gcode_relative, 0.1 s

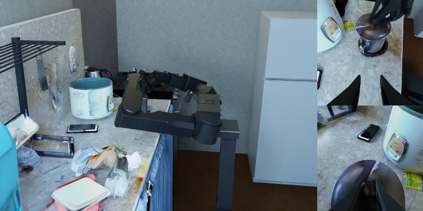R 528 -283 150, 64 58 -50, 68 -74 2, 23. L 503 -106 203, 14 -71 -70, -98 -20 1, 31. Base. Camera 99 1727 822, 14 -93 -34, -99 -15 0

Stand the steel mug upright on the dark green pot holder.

T1 G91 G1 X0.0 Y0.2 Z-1.7 A0.0 B0.3 C0.1 S0.0
T2 G91 G1 X0.0 Y0.0 Z0.0 A0.0 B0.0 C0.0 S31.9
